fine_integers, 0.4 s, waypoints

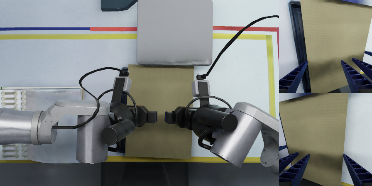R 239 -133 58, 15 29 -95, -5 -95 -30, 91. L 244 -3 58, 13 -32 -94, -3 -95 32, 91. Camera 288 -23 848, 2 2 -100, 0 -100 -2
23858,-13337,5812,-28372,979,-2029,9085,24399,-293,5796,28123,-141,1845,9058

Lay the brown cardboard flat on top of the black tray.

23863,-11061,5597,-28210,937,-2025,8966,24372,622,5846,28130,-270,1902,8952
